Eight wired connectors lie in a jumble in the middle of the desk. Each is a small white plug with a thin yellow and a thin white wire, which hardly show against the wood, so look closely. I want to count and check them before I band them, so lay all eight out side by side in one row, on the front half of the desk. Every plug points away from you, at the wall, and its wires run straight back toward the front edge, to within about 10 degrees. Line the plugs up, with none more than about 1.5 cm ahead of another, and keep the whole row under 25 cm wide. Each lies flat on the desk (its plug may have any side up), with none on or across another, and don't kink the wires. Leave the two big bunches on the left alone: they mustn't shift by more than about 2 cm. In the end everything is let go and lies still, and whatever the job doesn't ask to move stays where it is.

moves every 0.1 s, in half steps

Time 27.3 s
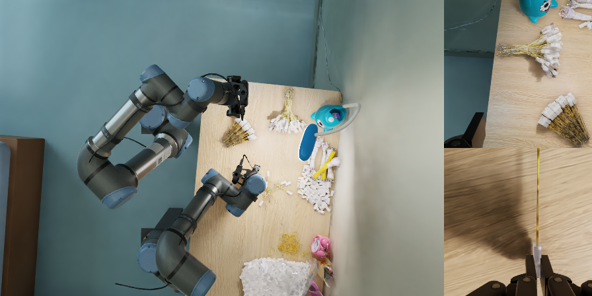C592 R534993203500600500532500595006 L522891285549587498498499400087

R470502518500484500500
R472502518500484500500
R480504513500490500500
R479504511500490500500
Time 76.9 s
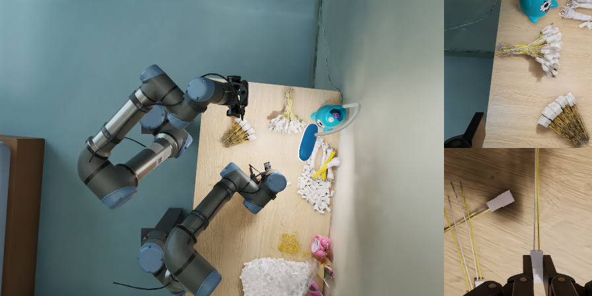C592 R553982205500600500472500596011 L522891285549587498498499400087

R430518462500522500490
R397526442500532500490
R378532426500538500490
R373534417500540500490
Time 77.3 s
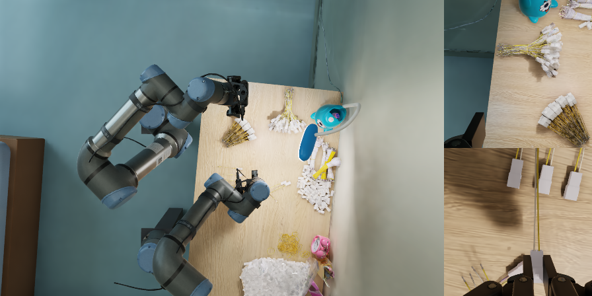C592 R535987194500600500491500600011 L522891285549587498498499400087

R381534418500536500490
R401528429500530500490
R434518451500520500490
R469508478502508500490
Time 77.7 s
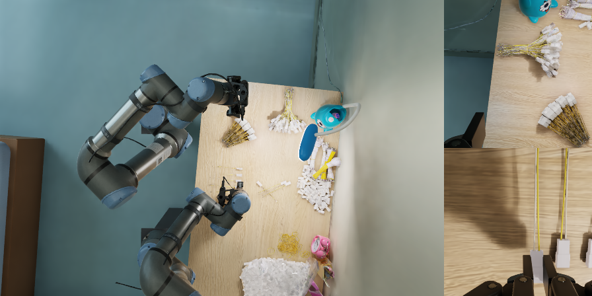C592 R519992183500600500509500600011 L522891285549587498498499400087

R491502495
hold
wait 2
R500508500
R500516500
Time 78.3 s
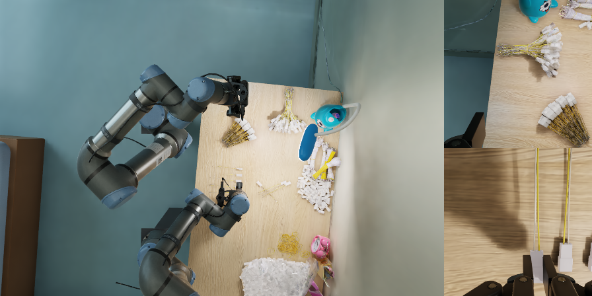C592 R519992183500600500508500600010 L522891285549587498498499400087

R500522500
R500522500
R500518500
R500514500
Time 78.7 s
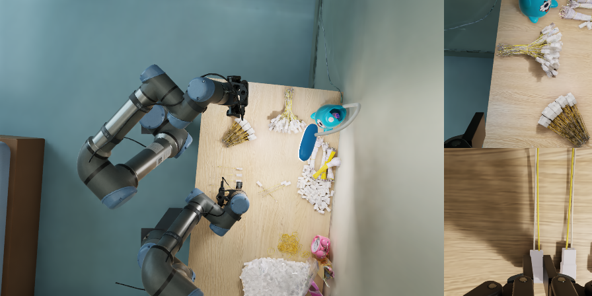C592 R519995183500600500508500600010 L522891285549587498498499400087

R500508498498500500514
R500506498498500500512
R500504498498500500512
R500502502
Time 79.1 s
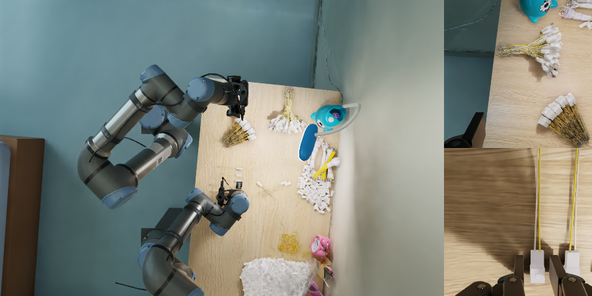C592 R518996182500600500508500600023 L522891285549587498498499400087

R500492502
R500482502
R502460500
R502444502
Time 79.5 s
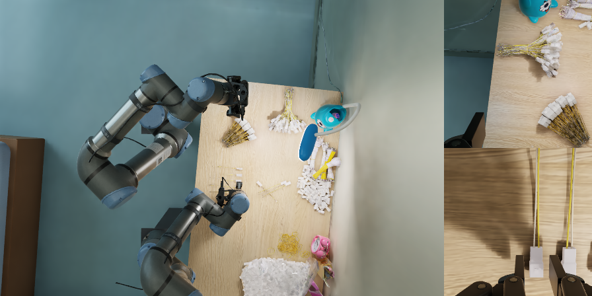C592 R518994182499600499508501600022 L522891285549587498498499400087

R502458502
R502480502
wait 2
R509498505500498500500
R535494515500492500500
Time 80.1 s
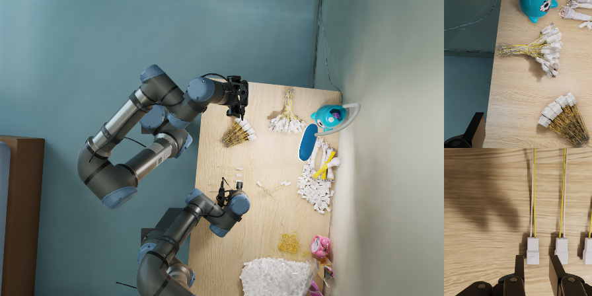C592 R519988183500600500508500600022 L522891285549587498498499400087

R571486530500482500500
R607482541500472500500
R634480546500464500500
R654482543500460500500
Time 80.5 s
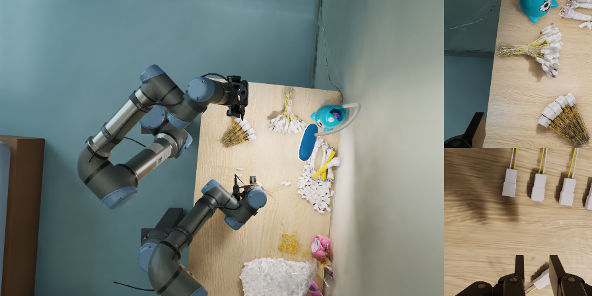C592 R539985190500600500490500599022 L522891285549587498498499400087

R664484533500458500500
R665488521500458500500
R653494511500460500500
R634498501500466500500
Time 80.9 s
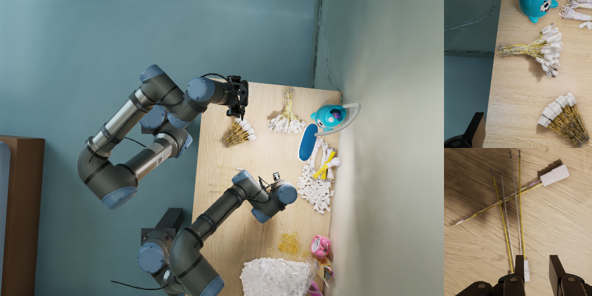C592 R564982194500600500467500595022 L522891285549587498498499400087

R602502496500474500500
R566502493500484500500
R528504496500492500500
R508502499
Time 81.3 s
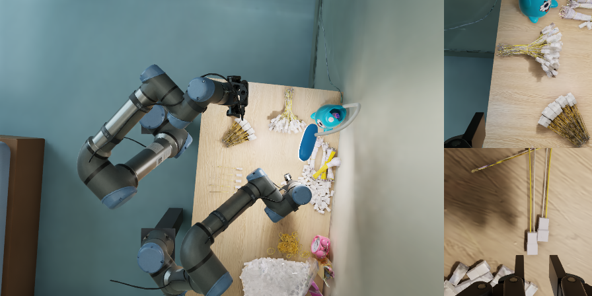C592 R578982194500600500456500590022 L522891285549587498498499400087

hold
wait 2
R504514501
R507524503
R508532503
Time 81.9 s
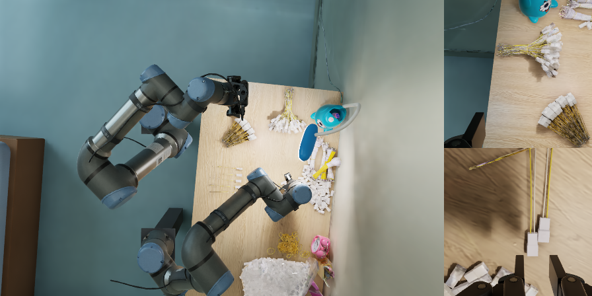C592 R579985194500600500456500590022 L522891285549587498498499400087

R508532503
R510532503
R511532505
R507532503
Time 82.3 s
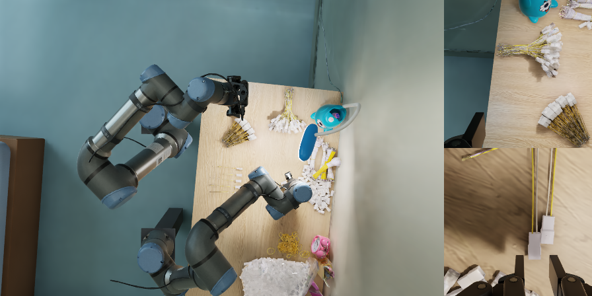C592 R581991195500600500456500590022 L522891285549587498498499400087

R502532502
R500528500
R500526498
R500518498
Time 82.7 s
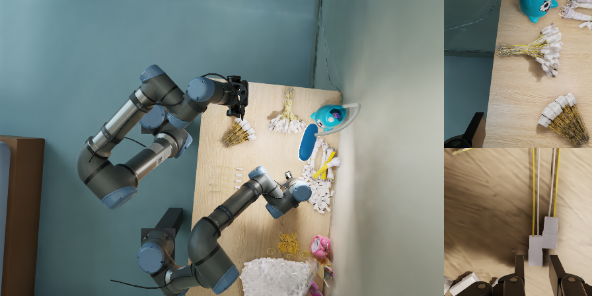C592 R581995195500600500456500590022 L522891285549587498498499400087

R498514498
R498508498
R498508498
R500504498498500500494
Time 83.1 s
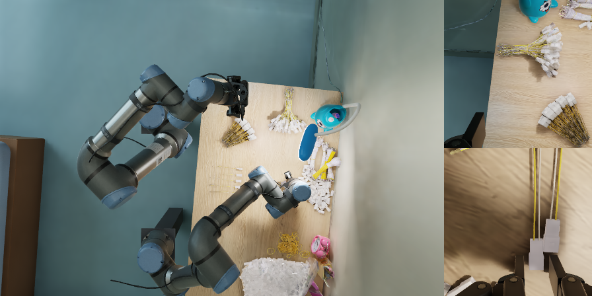C592 R581996195500600500456500590022 L522891285549587498498499400087

R500504500498500500494
R500502500500500500478
R498502502500500500483
R498500500500500500484
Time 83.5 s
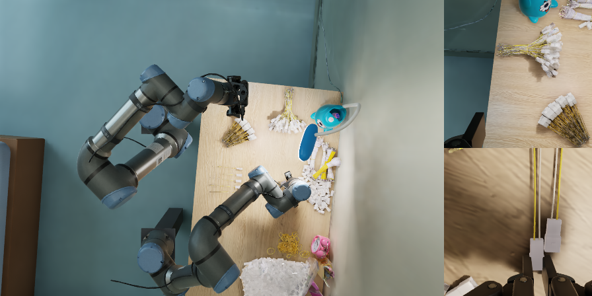C592 R581997195500600500456500590010 L522891285549587498498499400087

R498500498500500502490
R500500498500500502490
R500500498500500500490
hold
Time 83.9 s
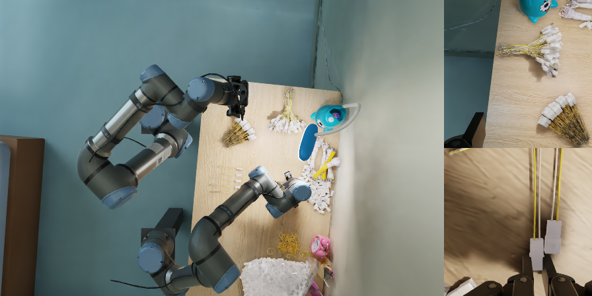C592 R581997195499600500456500590010 L522891285549587498498499400087

hold
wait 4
R498492500
R498482500
R500458500
